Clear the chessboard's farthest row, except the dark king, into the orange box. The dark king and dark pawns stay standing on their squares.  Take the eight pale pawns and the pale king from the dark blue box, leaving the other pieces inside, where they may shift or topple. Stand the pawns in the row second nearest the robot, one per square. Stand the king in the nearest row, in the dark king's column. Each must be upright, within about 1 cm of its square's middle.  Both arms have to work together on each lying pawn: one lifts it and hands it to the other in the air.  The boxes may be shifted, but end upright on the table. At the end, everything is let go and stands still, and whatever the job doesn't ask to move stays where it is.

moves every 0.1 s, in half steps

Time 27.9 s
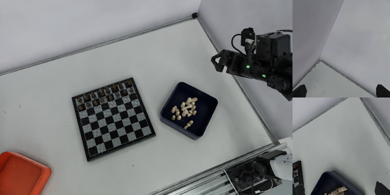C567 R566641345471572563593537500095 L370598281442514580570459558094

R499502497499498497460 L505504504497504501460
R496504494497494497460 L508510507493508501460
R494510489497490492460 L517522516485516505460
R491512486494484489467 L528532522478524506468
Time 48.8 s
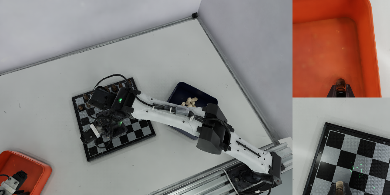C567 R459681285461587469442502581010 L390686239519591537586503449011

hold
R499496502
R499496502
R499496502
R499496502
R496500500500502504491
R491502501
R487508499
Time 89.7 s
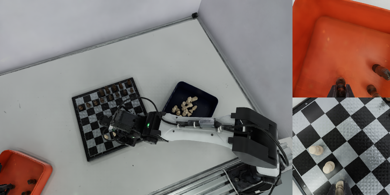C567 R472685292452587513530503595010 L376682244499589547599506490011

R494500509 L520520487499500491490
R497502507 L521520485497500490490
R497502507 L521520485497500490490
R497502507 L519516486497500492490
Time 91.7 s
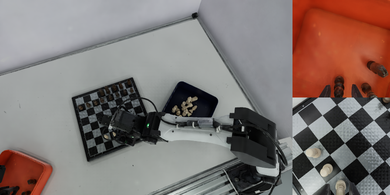C567 R471686293451586514531502595025 L379684241504589545600501490027

R505472498 L498456495
R507458499 L499436502
R510444497 L499422513505504504500
R512428498 L514424536505508504500
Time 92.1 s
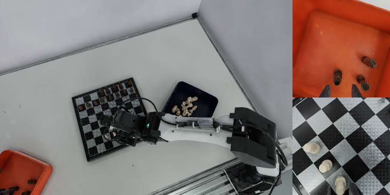C567 R474687292455588513531502595025 L379678240503589546600501491027

R513408501 L530436549504512501500
R517402507500502504500 L548456564503514499500
R523408511499506502500 L550466574504512500500
R523424511498506499500 L537474569504506501500
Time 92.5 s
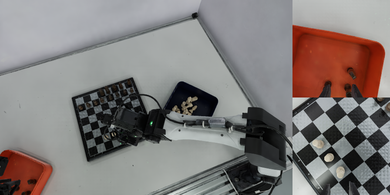C567 R476679292455588513531502595025 L388673249511588546598499479027

R534440511495508496500 L533478573506504502500
R543448517495510496500 L529476583507504505500
R549446522493512495500 L531476594510506506500
R538446517496510499500 L518476580510502508500
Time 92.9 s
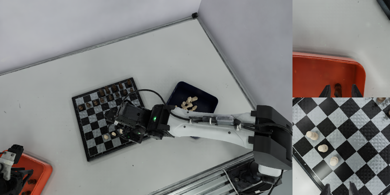C567 R481677294460591513535502594025 L397673257517589543596496472027

R543454515495512496500 L517476582512502509500
R550462516494512493500 L522474586512502509500
R562468518491514490500 L534474599514506508500
R554468517492512493500 L524474585514504508500
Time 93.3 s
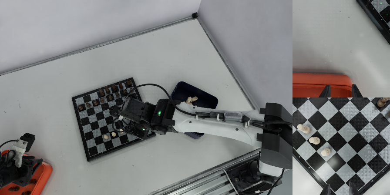C567 R486675297464592513539502592025 L403673267519588543594496466027

R561470516492514493500 L524474587514504508500
R568476514491514490500 L526474590515504506500
R578482516488514487500 L538474604515508506500
R566480513489512489500 L530476587515506506500
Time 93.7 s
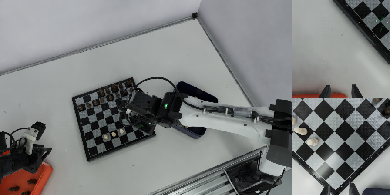C567 R494674300469594513544502590025 L409673276522587543592496460027

R568482512490514487494 L531474585515504506500
R570484508490512487494 L534472589515506506500
R580484510489514485500 L544472601515508506500
R568482508489512489500 L536476588513506505500
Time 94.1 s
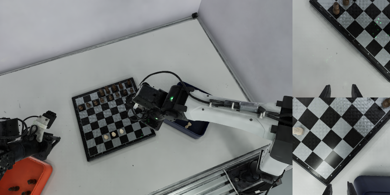C567 R502674303476596511549502587020 L416672286526586543589497455027

R569482510489514489500 L535476585514506503500
R571484507488514487500 L537476586514506503500
R579484508487514484500 L547474598514508503500
R567484505490512487500 L541478581512508503500
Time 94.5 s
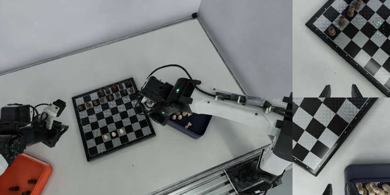C567 R510674307483598509555502584020 L422671297528585544586498449027

R567484505489512489500 L542478577512508503500
R566484503489510489500 L543480575510508502500
R571486505490512487500 L555478589510512502500
R562486501491510490500 L549480571510510502500
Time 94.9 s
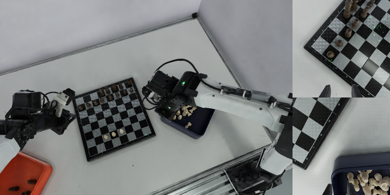C567 R517674309488599507560502580020 L428671308531584545583499445027

R559488498491508490500 L551482568508510501500
R557490497492508488500 L551482568506512500500
R560490500490508487500 L559478584509514499500
R554490500491506490500 L551482566509512499500
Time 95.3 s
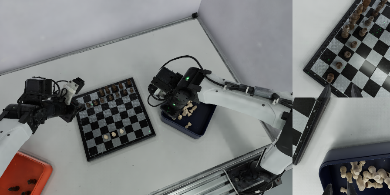C567 R522675311492600505564502577020 L435670318533583545581500441027

R553494497491506490500 L551486555506514500500
R551498497491504490500 L549486550506514500500
R549498496492504488500 L549482560508514501500
R541494495493504491500 L541486544506512500500
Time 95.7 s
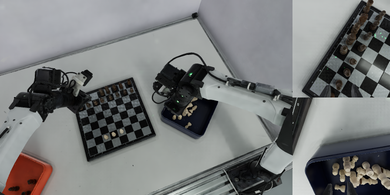C567 R527676313495600503566501575020 L441670326536582545578501437027

R535500493494502493500 L537490532504510500500
R532506489494500493500 L534490529504510500500
R532510491494500493500 L532488532506510500500
R529506492496500494500 L533486530508510501500
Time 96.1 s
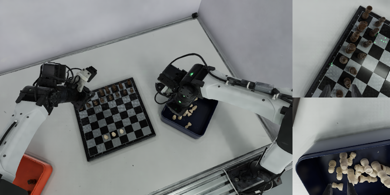C567 R530678312497600501567501574020 L443671330537582543576500435027

R524500494 L529486520506508500500
R519502495 L526490517506506500500
R516504498 L525492519506506500500
R514508497 L526494521508506501500
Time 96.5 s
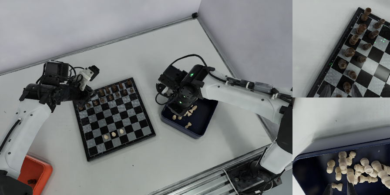C567 R530679312498600501567501574020 L445672331538582542575500433027

R514510497 L527496524508506501500
R514508497 L525494519506504500500
R514504497 L521488517509504499500
R514502497 L517484516509504499500
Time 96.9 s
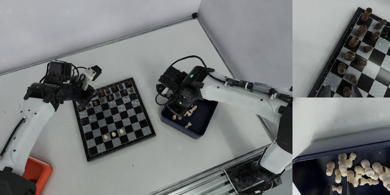C567 R530680312498600501567501574020 L446674332538583542574500433027

R515502495 L516482513509504499500
R517500496 L516482513509502499500
R517500496 L516482515508502501500
R515500495 L516484515508502501500
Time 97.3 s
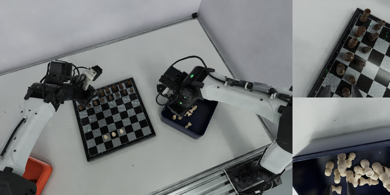C567 R531681312498600501567501574020 L447673332539582542574500432027

R510498496 L512484513508502501500
R508496497 L503494508
R503494497 L496502505
R503494497 L494502504
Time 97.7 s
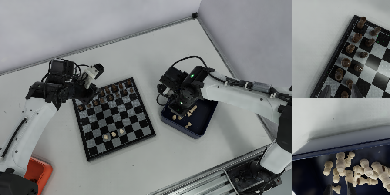C567 R532681312499600500567501575020 L449671333539581544573501431027

R503494499 L494502504
R501494498 L494502504
R500494500 L495502502
R500494500 L495502502
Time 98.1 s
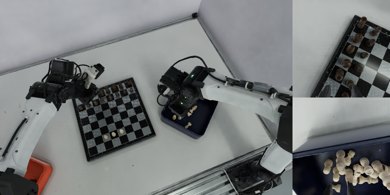C567 R532681312499600500567501575020 L449672334539581544573502431027

R499496502 L496500500
hold
hold
hold
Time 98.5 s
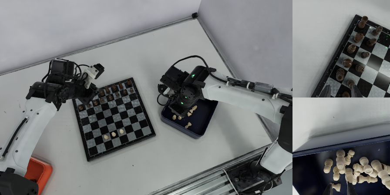C567 R532680312499600500567501575020 L449672334539581544573502432027

hold
R501504503 L502508501
R503506503 L501516503
R506512502 L503526503
R506518502 L503536503
R503524503 L506544502
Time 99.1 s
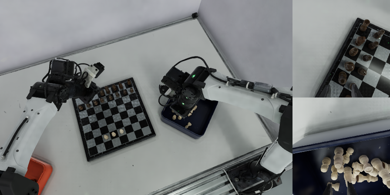C567 R534682311500600499567501574020 L449672336539580546573504432027

R498526506 L506548500
R493530508 L507546499493500501500
R493532508 L509538499
R491528507 L511526500
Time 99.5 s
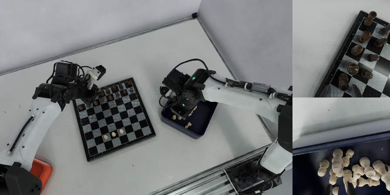C567 R534684311499600499567501574020 L449679336538581544573503432027

R493530508 L513514501
R493532508 L514506503
R495534507 L513502505
R496536505 L513504505
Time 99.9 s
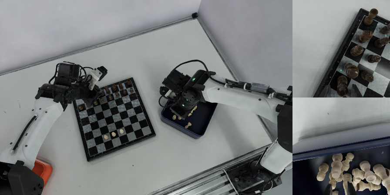C567 R534686312498600501567501574020 L450680336538581544573503431027

R497538503 L513508505
R497538501 L511508504
R497536501 L511506504
R497532503 L510504502
